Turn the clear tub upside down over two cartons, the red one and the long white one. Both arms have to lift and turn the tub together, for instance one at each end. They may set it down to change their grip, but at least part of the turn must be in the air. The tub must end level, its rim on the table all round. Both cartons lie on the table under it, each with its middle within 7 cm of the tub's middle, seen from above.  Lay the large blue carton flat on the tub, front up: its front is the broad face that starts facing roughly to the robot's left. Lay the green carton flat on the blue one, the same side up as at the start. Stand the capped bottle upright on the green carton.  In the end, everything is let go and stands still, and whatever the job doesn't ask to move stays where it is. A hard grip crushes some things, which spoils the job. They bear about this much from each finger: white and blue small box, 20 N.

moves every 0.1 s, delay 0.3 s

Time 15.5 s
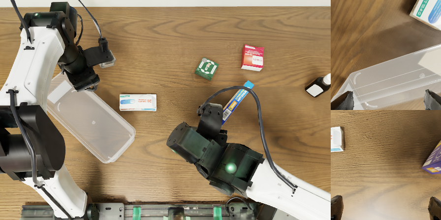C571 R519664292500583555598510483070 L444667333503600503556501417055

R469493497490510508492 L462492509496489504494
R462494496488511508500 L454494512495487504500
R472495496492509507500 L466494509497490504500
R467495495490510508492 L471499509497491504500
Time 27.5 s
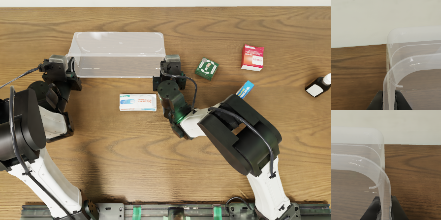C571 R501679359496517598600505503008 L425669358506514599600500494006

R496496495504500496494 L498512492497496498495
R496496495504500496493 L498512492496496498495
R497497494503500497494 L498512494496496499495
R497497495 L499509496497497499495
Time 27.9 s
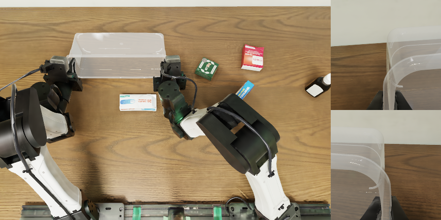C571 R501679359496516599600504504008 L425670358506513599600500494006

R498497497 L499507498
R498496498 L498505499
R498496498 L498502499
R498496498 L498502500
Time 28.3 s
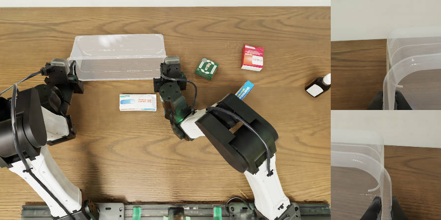C571 R502679358496515599600500504007 L426672357505516599600498496006

R498497499
R499497499
R499498500
R499498500
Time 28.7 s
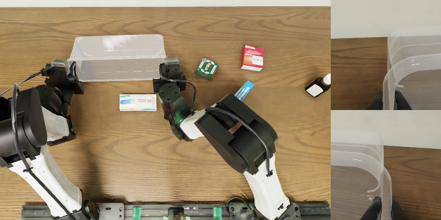C571 R502679358497514599600500503007 L425672357504516599600497497006

R499498500
R499498500
R499498500
R499498500
R499498500
R499498501
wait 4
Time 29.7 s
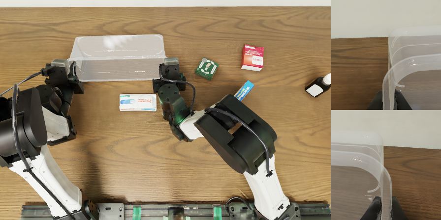C571 R502679358497514599600500503007 L425672357503516599600498497006

R499499501500500501536 L500500500500500501537
R499498501500500501536 L500500500500500501537
R500505500498499494521 L501494501503502503523
R499510498497497488500 L503487502505504506500
R499509498497497487500 L503487502505504506500
R499507498498497488500 L503490502503503505500
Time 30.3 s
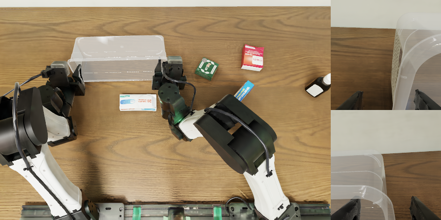C571 R501676358499511599599513500042 L424676356501521598600493501042

R503503485499497489500 L502480492503503504500
R507499472499497491500 L502469482503503503500
R508498468500497493500 L501465479503502502500
R521495481497501493500 L499466484500502499500
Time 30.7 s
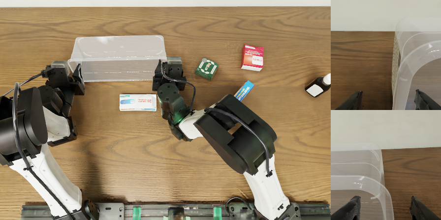C571 R502678358499513599600508500042 L425675356501519598600496499042

R535497495493504492500 L497475486496503495500
R545496502490506491500 L497476487495504493500
R539495506494506495500 L498477491498503495500
R536497510493505496507 L499479493497503493500
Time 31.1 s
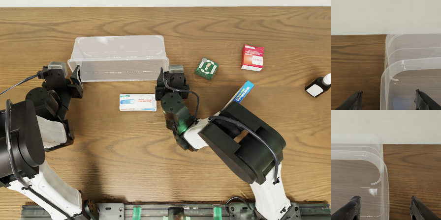C571 R505677349497518598600503502042 L426668350505524597600494497042

R536504512489505494507 L499480495495504491500
R542503517488506494500 L497475496495504490500
R531494517493504497500 L496468502500503493500
R528489520494504498512 L496470508500503493506
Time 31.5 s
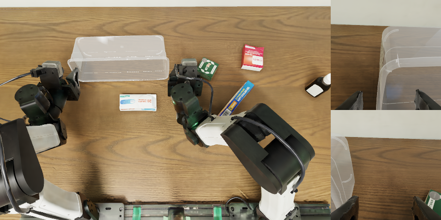C571 R519677351507529595600496494049 L427668346510534593599485495042

R529490521492504497512 L497477512498503491506
R537491524491505497506 L496478514496504490500
R529489520494504498500 L496478512499503492500
R528490518494502499512 L495481513498503492510
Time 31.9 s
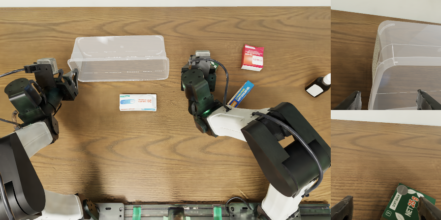C571 R531678355516541590599489488060 L427665346517541590597475493047

R531492518492502500512 L496488513495503491510
R539491520490503500505 L495491516494503489505
R530490517494502501500 L495493514496503491500
R529489515494500504512 L495494513495503491509
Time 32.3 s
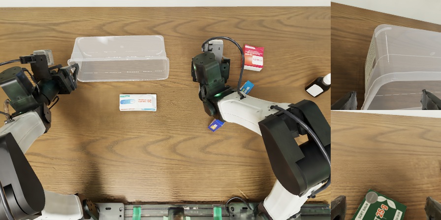C571 R542678360523550583597485483072 L427662350524546586594466492056

R531492512491498505512 L495493513493503490509
R540493513490499507506 L494492516493503489500
R530490513494498506500 L494491514496502491500
R527492510494497507510 L494491513495503491509
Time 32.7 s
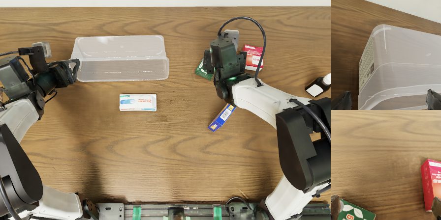C571 R553678363526561575597485479083 L427663353532552580590456493065

R529495507491496507509 L494492513493503489509
R538497507489497507500 L492490516493504489505
R529496508493497505500 L493490513497503491500
R524508509492496506500 L492488515495504490509
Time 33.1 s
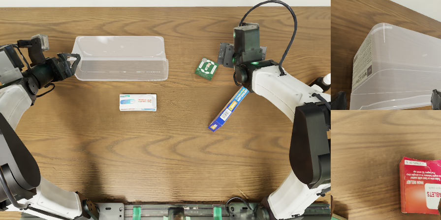C571 R565677364523571567597490477093 L427664357539556573584447495073

R520522506489495506500 L492488515491504488509
R518527506489495505500 L491487516494504490505
R512524503492496502500 L491488518494505489510
R503516503496495501500 L493490519491506486509
